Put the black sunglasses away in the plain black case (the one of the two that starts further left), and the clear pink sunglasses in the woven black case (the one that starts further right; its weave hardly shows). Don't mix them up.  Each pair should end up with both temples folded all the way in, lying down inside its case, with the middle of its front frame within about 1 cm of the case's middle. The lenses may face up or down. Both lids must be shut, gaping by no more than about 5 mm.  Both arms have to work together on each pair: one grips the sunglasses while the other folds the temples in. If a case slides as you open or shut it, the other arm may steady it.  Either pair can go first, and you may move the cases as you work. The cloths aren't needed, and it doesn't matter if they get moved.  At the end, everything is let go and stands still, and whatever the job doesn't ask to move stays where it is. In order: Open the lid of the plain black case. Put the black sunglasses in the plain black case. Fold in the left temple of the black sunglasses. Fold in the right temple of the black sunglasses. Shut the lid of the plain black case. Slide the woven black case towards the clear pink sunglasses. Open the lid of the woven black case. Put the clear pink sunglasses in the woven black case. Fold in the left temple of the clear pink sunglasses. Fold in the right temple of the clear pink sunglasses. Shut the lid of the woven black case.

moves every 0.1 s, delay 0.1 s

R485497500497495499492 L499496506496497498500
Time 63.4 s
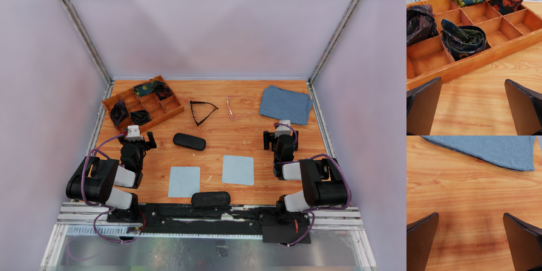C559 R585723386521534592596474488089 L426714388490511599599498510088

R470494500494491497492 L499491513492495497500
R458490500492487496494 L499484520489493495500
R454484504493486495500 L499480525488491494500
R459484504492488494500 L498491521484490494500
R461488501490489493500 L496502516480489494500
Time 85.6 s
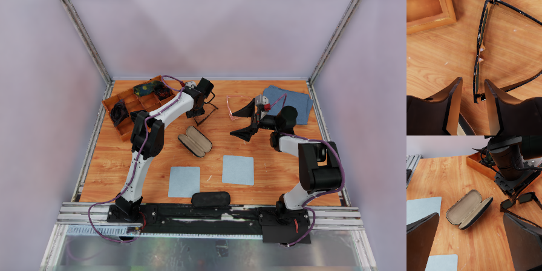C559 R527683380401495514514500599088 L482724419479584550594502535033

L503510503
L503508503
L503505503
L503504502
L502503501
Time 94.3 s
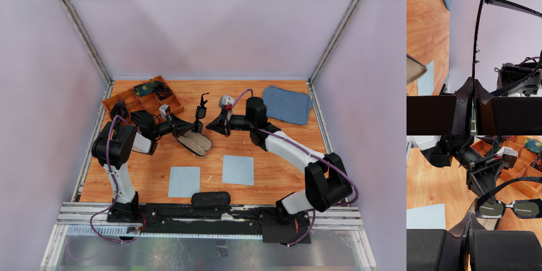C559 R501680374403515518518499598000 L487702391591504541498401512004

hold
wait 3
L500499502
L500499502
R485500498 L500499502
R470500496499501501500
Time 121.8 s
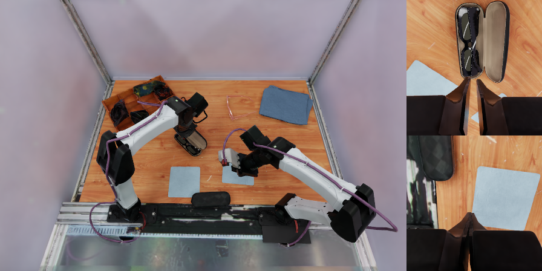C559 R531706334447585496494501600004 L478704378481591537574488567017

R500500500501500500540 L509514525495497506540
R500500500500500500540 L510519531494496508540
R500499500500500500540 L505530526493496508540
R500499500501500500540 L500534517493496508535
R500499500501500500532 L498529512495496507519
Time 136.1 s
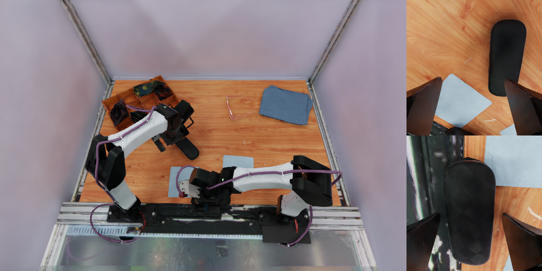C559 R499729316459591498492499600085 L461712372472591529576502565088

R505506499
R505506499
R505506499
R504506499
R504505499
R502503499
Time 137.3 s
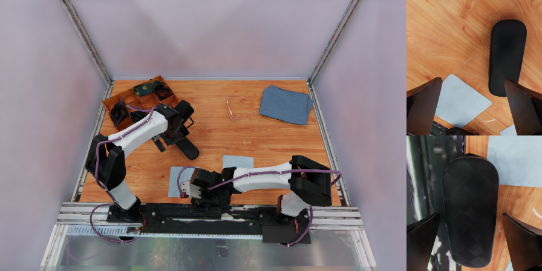C559 R501731316459591497491500600085 L461712372472591529576502565088

R500500500500500500467 L505496505506505486500
R500500500500500500477 L507494506508507480500
R500500500500500500492 L505492505510508476500
R500500500500500500492 L508491506511509475500
R500500500500500500492 L512493507511511474500
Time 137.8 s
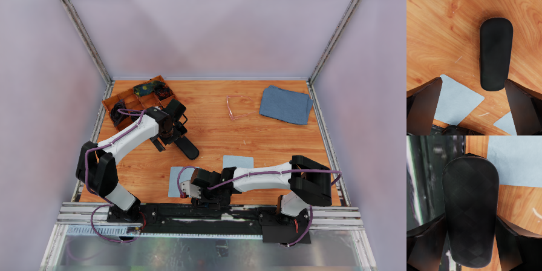C559 R501731316459591496492500600061 L462710374492592538576482562088

R500492500 L515493508511512474500
R500484500 L516493508511512474500
R504473508500501500490 L516492508511512475500
R508461516500503500490 L516491508512512475500
R507456520501503501490 L515491507511511479500
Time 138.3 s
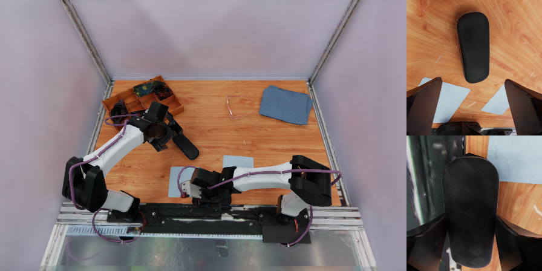C559 R503729317462593496493501600061 L465709377520586547572455553088

R509460527501503503490 L514491506511510480500
R514471531501503502490 L514489506511510480500
R518481530 L512489505511509481500
R519484533500503501490 L512488505511510480500
R517482533501502502490 L513487504512510479500
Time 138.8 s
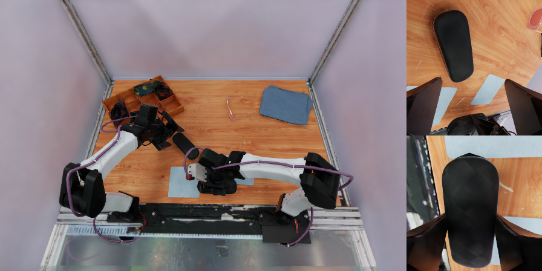C559 R509723330463593500501501600061 L467708379540576551563437545088

R513480531501501504490 L512487504512510480500
R512479534502501504490 L512486503513510480500
R511479535502501504490 L513483504514510479500
R510480533502501504490 L512483503513509480500
R510484536501501503490 L512483503513509479500
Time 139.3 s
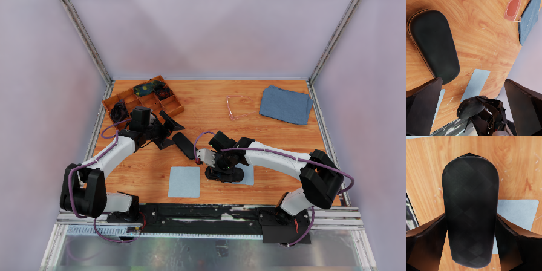C559 R516720344461592503509500600061 L470707381557562554551422535088

R511489536500501502490 L512483503513509478500
R509491534500501501490 L511486502512509480500
R509492536500502501490 L510487502511509479500
R507491537500502502490 L510485501512510479500
R505491536500502502490 L509484501512509480500
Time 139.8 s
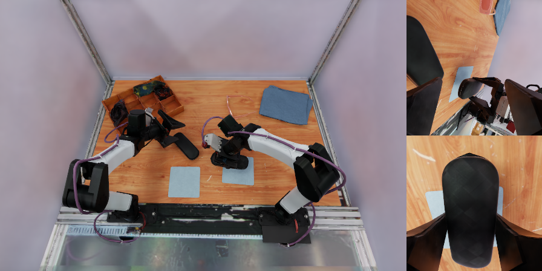C559 R522720359461592505515501599061 L472704384571543556535410525088

R507493538500502502490 L508484499512509479500
R507493538500502502490 L508482499513510479500
R506493535500502502490 L507482497513509480500
R505499533501502502490 L507481496513509480500
R504503528501502502490 L506479494513509481500
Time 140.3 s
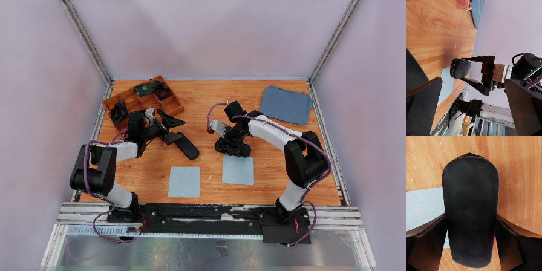C559 R526722374462592508522500598061 L475704387581523554516403517088

R502506524 L504479494513508483500
R500504525501501503490 L502480493512507486500
R496501521503500503490 L501482491511506490500
R492499515504499504490 L500484489509505493500
R491499510504499504490 L499489488507504496500
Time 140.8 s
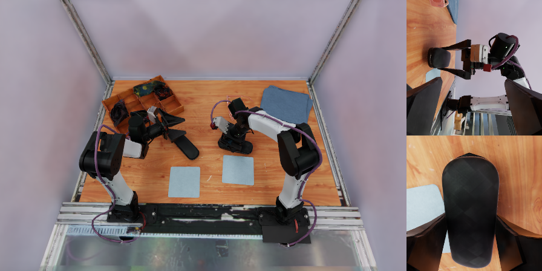C559 R529728380463593507525502597061 L477700389585506552502400508088

R491498507503499503490 L498493489505503498500
R493502504501499502490 L498497489503503499500
R495505500 L498499489502502499500
R495506499 L498499491
R495505499 L499498494
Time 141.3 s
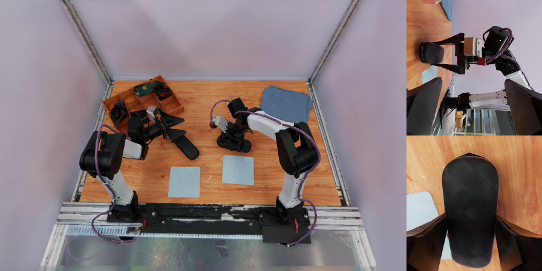C559 R528730382462592509525501597061 L477699387587503550500400506088

R495505499 L499496498
R495502499 L499497499
R496501499
R495501499
R495501499
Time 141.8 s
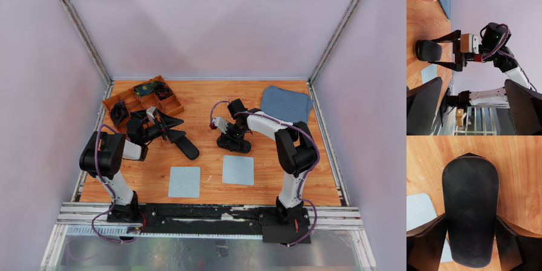C559 R528731382462592509525501597061 L476698386587502549500400504088

R495501499
R495501499
R496501499
R496501499
R497501500
R497501500
R498501500
R497501500500499502516
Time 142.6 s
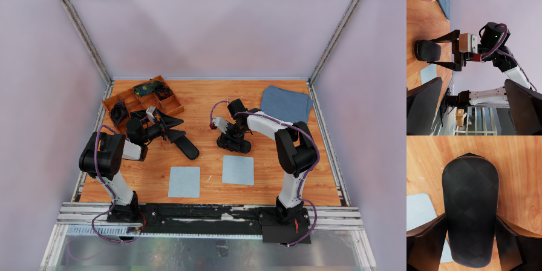C559 R528731382462592509525500597061 L476698386587502549500400504088

R498501500500500502516
R498501500500500501514
R501499498
R502498498
R503498498
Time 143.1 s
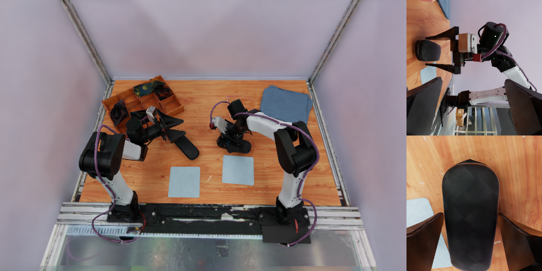C559 R527731382459591510524501597076 L476698386587502549500400504088

R503498498
R503494498502500499500
R503490498504501498500
R503487498507501498500
R502482499510501498500
R500481502510501499500
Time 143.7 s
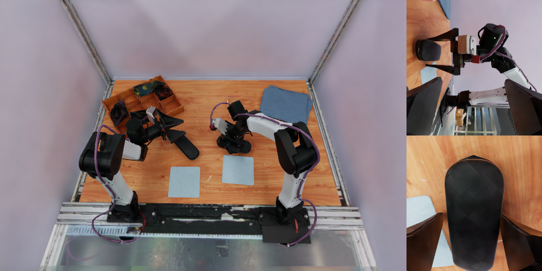C559 R528731380461592510523499597076 L476698386587502549500400504088

R499483506508501500500
R500489507506502500500
R501492506505502500500
R501492506504502500500
R501492505504502500500
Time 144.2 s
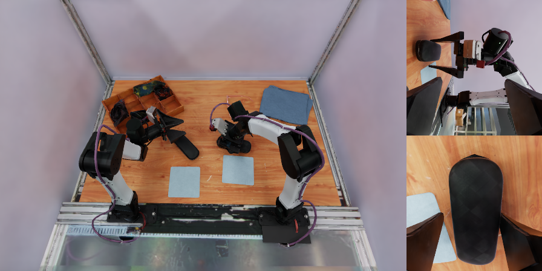C559 R528729380461591514523495597076 L476698386587502549500400504088

R500493504504502500500
R500493504503501500500
R500496502
hold
hold
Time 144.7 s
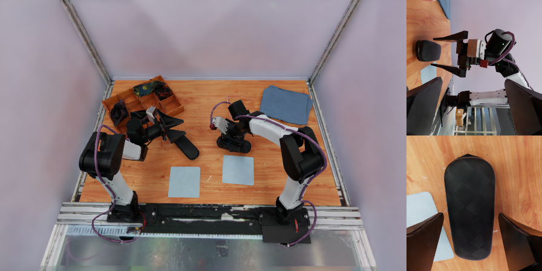C559 R528727381461591517524492597076 L476698386587502549500400504088

hold
R499501500500500500476
R499501500500500500476
R499501500500500500483
R499501500500500500492
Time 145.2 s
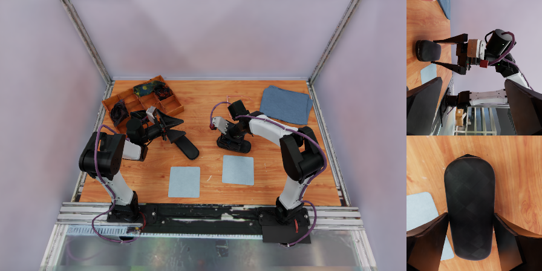C559 R528727381461591517524492597061 L476698386587502549500400504088

R499501500500500500492
R499501500500500500492
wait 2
R500498501493500502490
R501495502486500503490
R501493504479500505490
R502492503475499507490
R505494498473499507490
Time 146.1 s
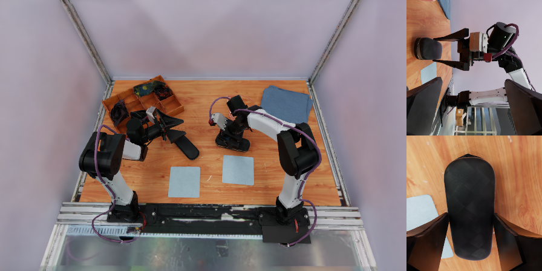C559 R526725385459591508526503597061 L476698386587502549500400504088

R506495492471497507490
R504496489471497508490
R504495488470497508490
R504496485477497507490
R503495484483497505490
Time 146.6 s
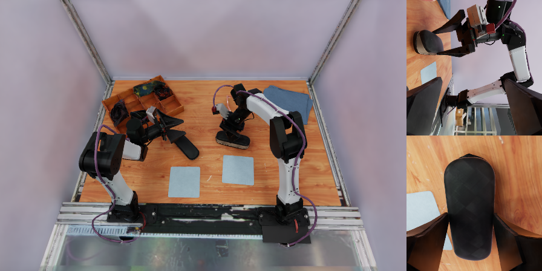C559 R527725389453587485525530592061 L476698386587502549500400504088

R503495482488497504490
R502495484490498503490
R502497487492498503490
R502498489493499503490
R502499491494499502490
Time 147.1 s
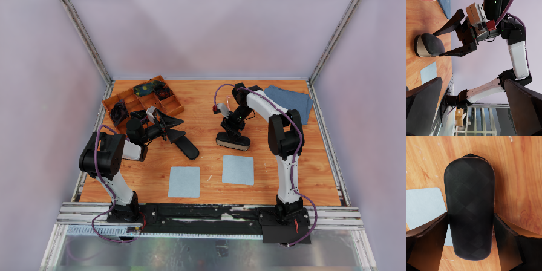C559 R528723387451585479523535591061 L476698386587502549500400504088

R502499493495500501490
R502500495496500500490
R501500497
hold
hold
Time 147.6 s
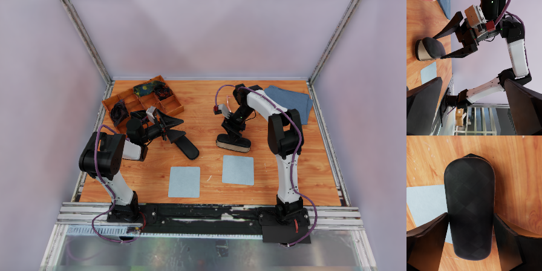C559 R528723385451583475522540589061 L476698386587502549500400504088

R500500501501500500529
R500500501501500500529
R500500501501500500524
hold
hold
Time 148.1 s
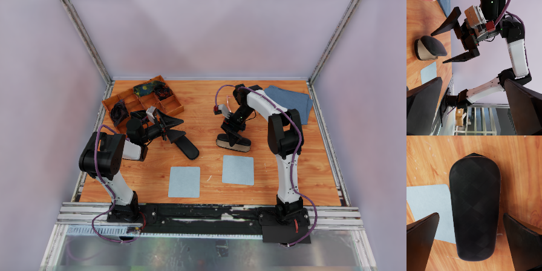C559 R528723385451583474522540589088 L476698386587502549500400504088

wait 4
R501498501505500499500
R503496499509500497500
R504494497513501496500
R505488498516501495500
R503482503523501494500
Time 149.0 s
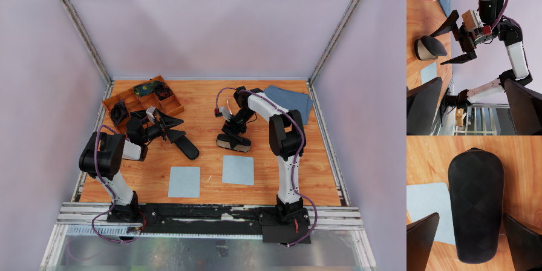C559 R530724382452585478523536590088 L476698386587502549500400504088

R499482505528501492500
R498488505530501491500
R498491508532502491500
R499496514533503491500
R501499517534504491500
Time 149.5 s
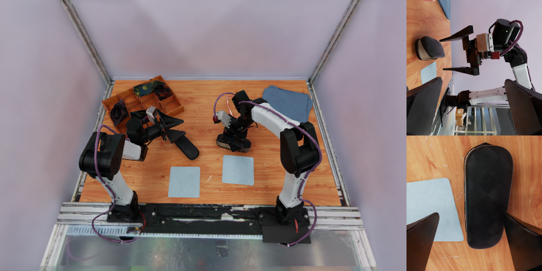C559 R530721378459591503521506597088 L476698386587502549500400504088

R500501519534504492500
R499501519534504493500
R498499520532505494500
R497497521530505495500
R497494523526505497500
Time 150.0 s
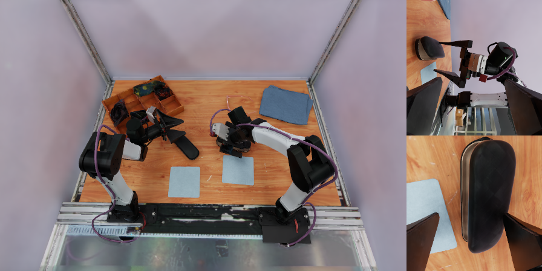C559 R530726377468590529518475595088 L476698386587502549500400504088

R498491523523505498500
R500489525518505500500
R500487525515504500500
R501485526512504501500
R502486525509503501500
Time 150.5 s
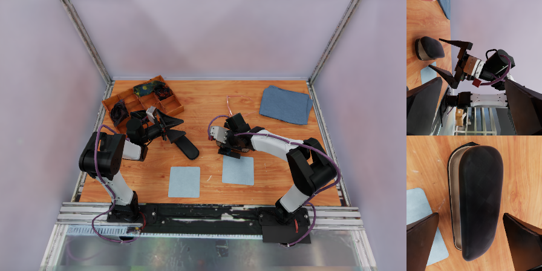C559 R529726380469586542519463591088 L476698386587502549500400504088

R503483525508502500500
R503480528507502500500
R502476528507502500500
R502477525505502499500
R503477523504501499500
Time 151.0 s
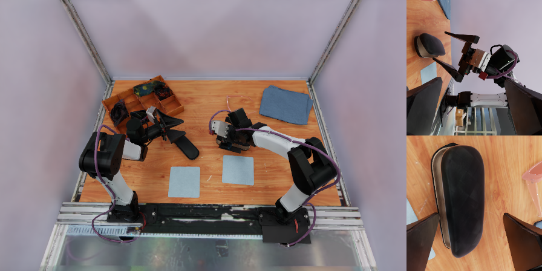C559 R531720388469583546521459588088 L476698386587502549500400504088

R504479521503501499500
R504479517
R503479513
R500470518499507502500
R497461524498514505500
